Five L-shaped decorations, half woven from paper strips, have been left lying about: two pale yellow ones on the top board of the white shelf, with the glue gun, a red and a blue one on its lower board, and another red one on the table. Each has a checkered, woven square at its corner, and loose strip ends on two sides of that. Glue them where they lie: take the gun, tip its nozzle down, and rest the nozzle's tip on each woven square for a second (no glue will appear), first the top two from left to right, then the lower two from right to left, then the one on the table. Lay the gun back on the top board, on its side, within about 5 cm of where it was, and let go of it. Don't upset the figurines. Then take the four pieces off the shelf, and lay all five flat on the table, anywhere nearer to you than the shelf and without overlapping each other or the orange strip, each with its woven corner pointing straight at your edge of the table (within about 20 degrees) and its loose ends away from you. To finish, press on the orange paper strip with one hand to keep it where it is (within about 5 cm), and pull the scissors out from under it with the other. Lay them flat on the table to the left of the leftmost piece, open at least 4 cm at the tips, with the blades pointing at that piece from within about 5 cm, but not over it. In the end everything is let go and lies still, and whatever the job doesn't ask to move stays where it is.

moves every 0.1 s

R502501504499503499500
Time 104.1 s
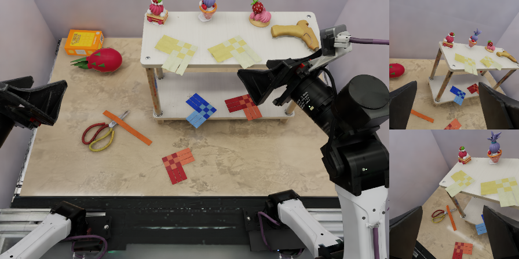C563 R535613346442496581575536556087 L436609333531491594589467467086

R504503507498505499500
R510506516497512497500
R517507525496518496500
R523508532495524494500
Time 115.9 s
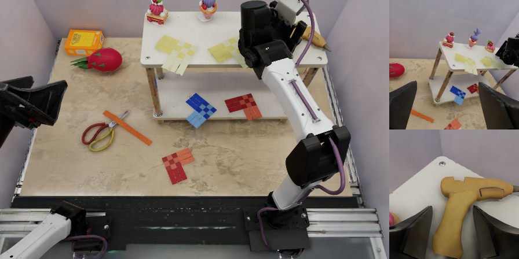C563 R575649404577517561562500422056 L436609333531491594589467467086

R498500501500500499488
R498500501499500499493
R497500501500499500488
R498500501500499500492
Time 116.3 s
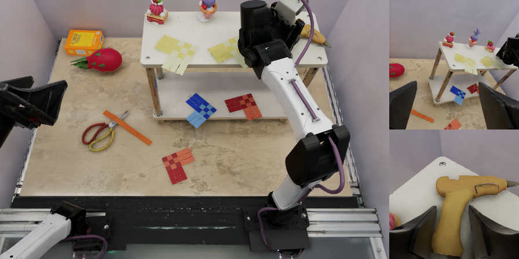C563 R575649404577516561562500422044 L436609333531491594589467467086

R499500500500500500485
R499500500500500500490
R500500500500500500478
R500500500500499500482
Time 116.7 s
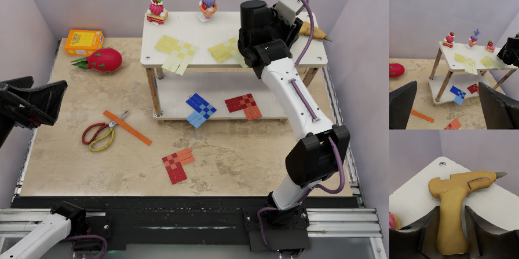C563 R575649404577516561562500422035 L436609333531491594589467467086

R500498500500499500473
R500496499500500500473
R500487496500500500466
R500477494500500500466
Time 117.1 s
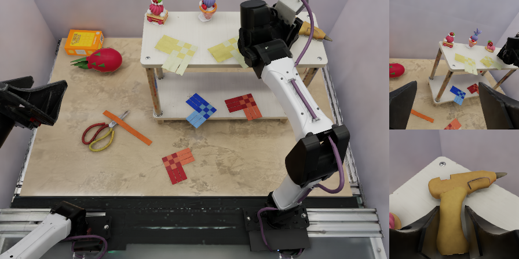C563 R575648404577517561562498422035 L436609333531491594589467467086

R498465490501499501466
R497455486503499502490
R490454484508497505490
R484459483512496509490
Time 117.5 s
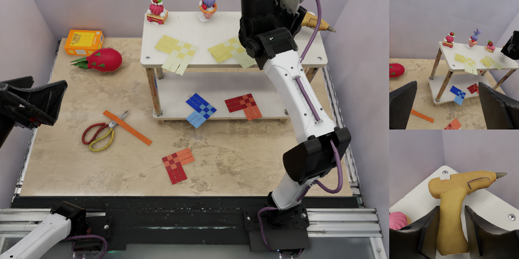C563 R572639403575518564565500424035 L436609333531491594589467467086

R486475487510497508490
R493483489508499506490
R501484491507501504490
R505483492507502504490
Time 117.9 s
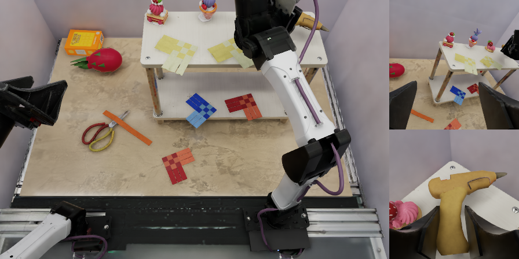C563 R568638401572519567567503426035 L436609333531491594589467467086

R505482492507502503490
R505482493508502503490
R504483493507502503490
R504484494507502502490
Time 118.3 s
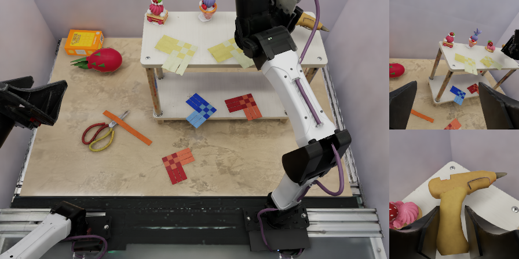C563 R568637401572519567567505426035 L436609333531491594589467467086

R504485494506502502490
R504488494505501501490
R503492496503501501490
R502497499
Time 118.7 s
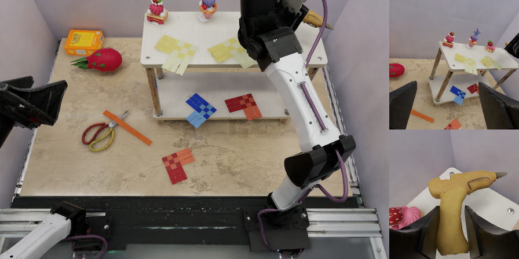C563 R569632399572517568567511426035 L436609333531491594589467467086

R500503502
R499506503
R499506503
R499506503
R499506503
R499505503
R499505503
R499505503
R499505503
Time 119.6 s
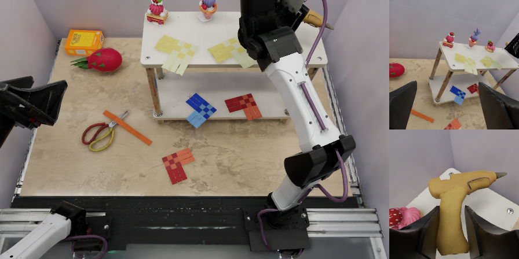C563 R569633399572517567566510426035 L436609333531491594589467467086

R499503502
hold
hold
hold
R487495496505497505490
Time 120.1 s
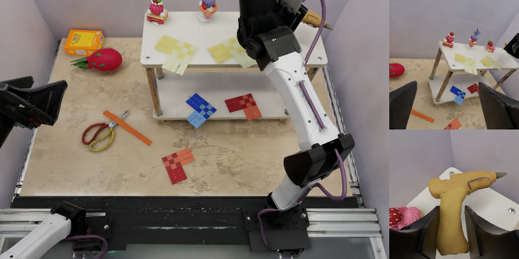C563 R569633400572517567566510426035 L436609333531491594589467467086

R475490493510494510490
R464486490515491515490
R459481487518489518490
R460476484520489521490
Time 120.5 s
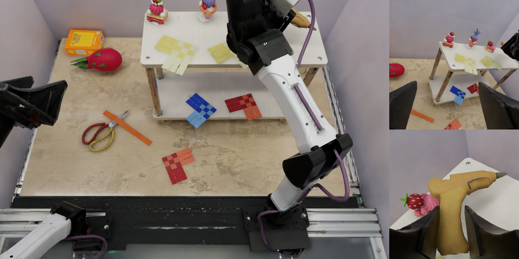C563 R558633399565517574570524433035 L436609333531491594589467467086

R463472482520489523490
R462472482520489524490
R460473484520488525490
R458474485519488525490
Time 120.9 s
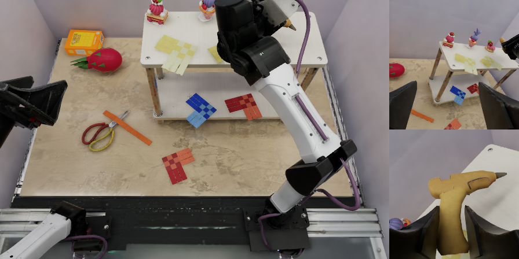C563 R546628395555516582569547445035 L436609333531491594589467467086

R458472485519488526490
R459471485519488528490
R459470484519488528490
R460469484518488530490
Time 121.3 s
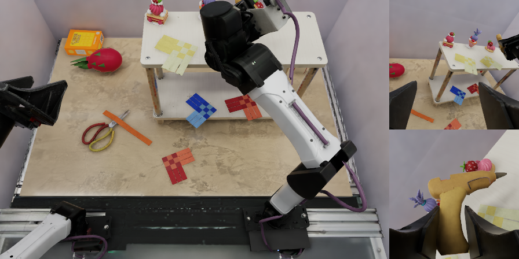C563 R532624392543514589562568460035 L436609333531491594589467467086

R460469483518488530490
R460471483516488531490
R459472484515488531490
R459475483513488532490
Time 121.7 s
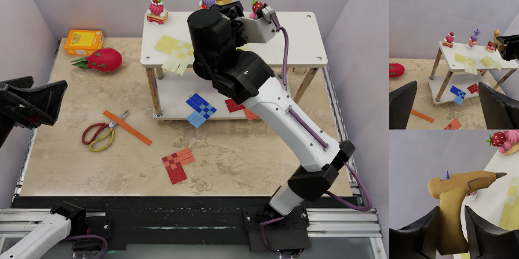C563 R520619388532511594546585474035 L436609333531491594589467467086

R459476484512488532490
R459478485510488533490
R460481487509489531490
R468484491506490526490
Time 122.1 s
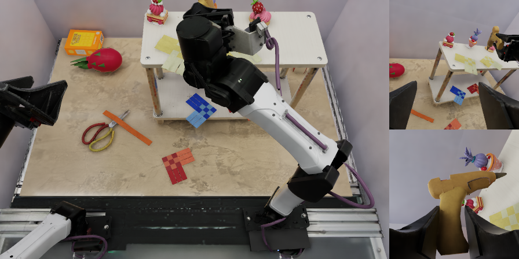C563 R509615384521510597524596485035 L436609333531491594589467467086

R470491493505491522490
R473494495503492519490
R474495494503492517490
R477497494502492514490
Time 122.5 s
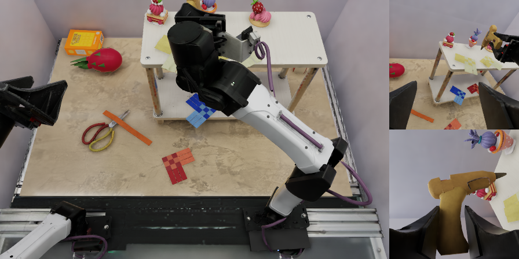C563 R503615382515510598510599489035 L436609333531491594589467467086

R482500496502493511490
R486502497501494509490
R487506497501495507490
R488508496501495506490
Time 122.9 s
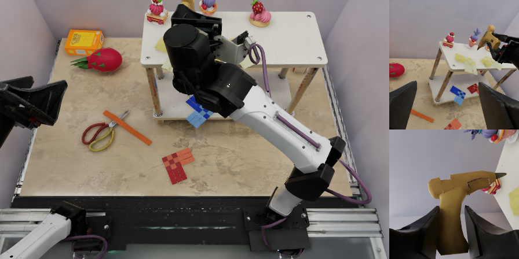C563 R500616382513510599504599490035 L436609333531491594589467467086

R490508496501495505490
R493506496501495504490
R497499495501495504490
R499493494502496505490
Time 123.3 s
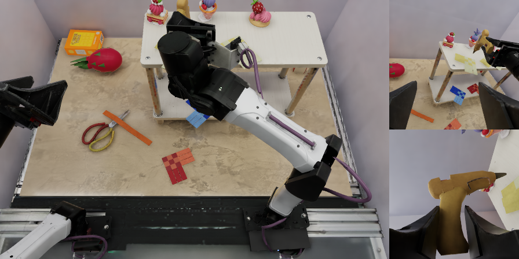C563 R498621383513511599504599488035 L436609333531491594589467467086

R501490494502496505490
R501490494502496505490
R501491493502496504490
R501491493502496504490
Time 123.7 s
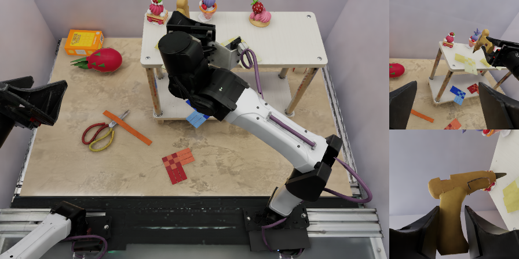C563 R498620382512510599503599489035 L436609333531491594589467467086

R501492494501496504490
R500493496501497503490
R498498498
R497502500
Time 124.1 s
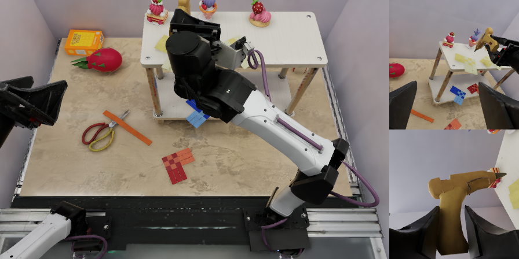C563 R499617381509509599499600491035 L436609333531491594589467467086

R497504501
R498504501
R498503502
R499503502
R499503501
R499503501
R499503501
R499503501
R498505499
R497508497
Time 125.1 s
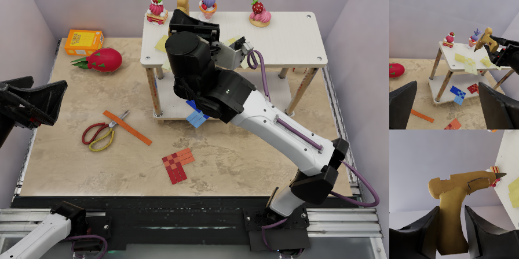C563 R498618381508510599500600490035 L436609333531491594589467467086

R495513494
R495514491
R500512491
R505507493502503503490
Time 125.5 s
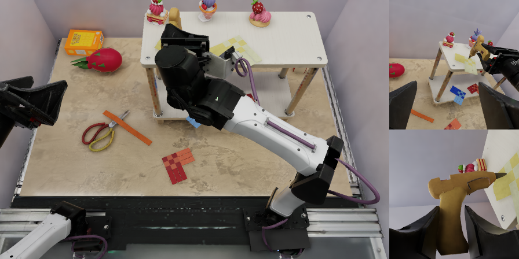C563 R493627379506512599505599487035 L436609333531491594589467467086

R511497495503503504490
R514492496503504505490
R513493497503503505490
R512495497503503504490
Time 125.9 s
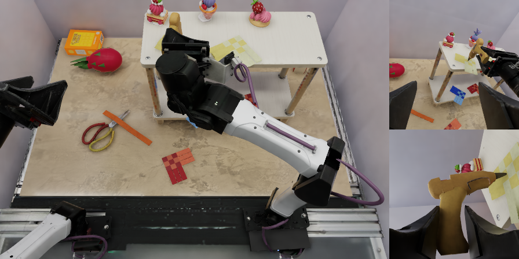C563 R493629378506511599503599488035 L436609333531491594589467467086

R511498498502503503490
R510500498502503502490
R509501499501503501490
R508503499
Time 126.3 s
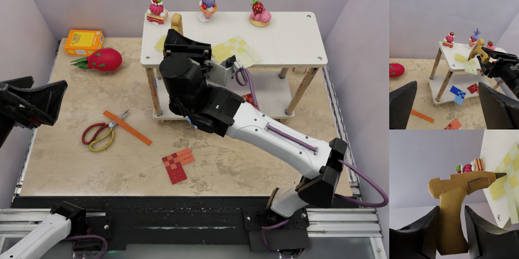C563 R494629378506510599499600490035 L436609333531491594589467467086

R508504499
R507505499
R507504499
R506504499499502497490
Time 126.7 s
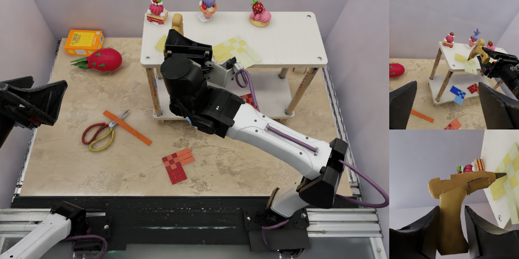C563 R495629378506509599498600491035 L436609333531491594589467467086

R506504499499502497490
R506504499499502497490
R506504499499502497490
R506504499499502497490
R506504499499502497490
R505504500499502497490
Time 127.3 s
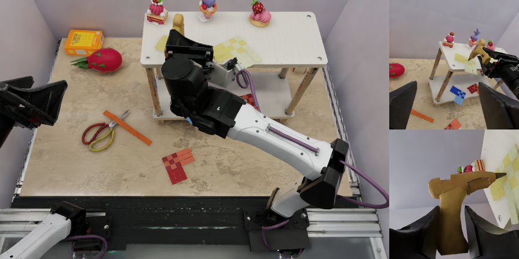C563 R495629378507509599497600491035 L436609333531491595589467467086

R504504500499502497490
R502504501499501497490
R502504501499501497490
R501504501
